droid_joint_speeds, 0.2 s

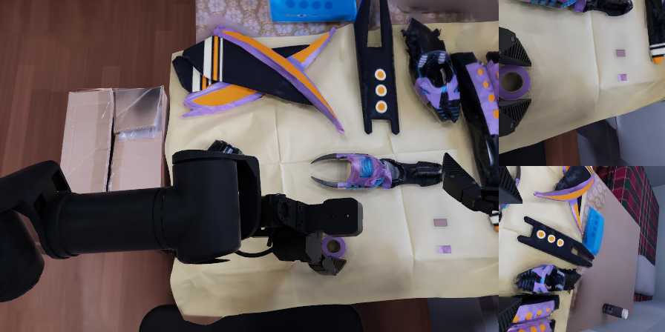R joints 28 -11 -34 -156 -6 67 43, 377 -336 168, 79 23 -57, 28 -96 1, 108. L joints -50 23 -80 -118 38 66 -15, 240 -150 17, -5 -55 -83, -100 8 0, 42. Camera 152 4 794, 29 0 -96, -1 -100 0

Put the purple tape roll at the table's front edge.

[0.00, 0.00, 0.00, 0.00, 0.00, 0.00, 0.00, 0.00, 0.00, -0.01, 0.00, 0.00, 0.01, 0.01, 0.00, 0.73]
